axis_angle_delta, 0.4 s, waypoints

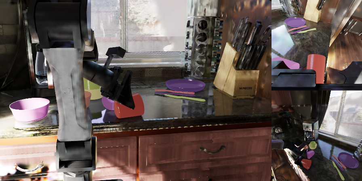R 268 -127 45, 23 -82 -52, -93 -34 13, 74. Camera -456 -73 298, 96 -11 -27, -12 -99 0

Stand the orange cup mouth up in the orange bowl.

position: 2.2 -0.1 1.5; rotation: 0.98 0.20 -0.05 36.5
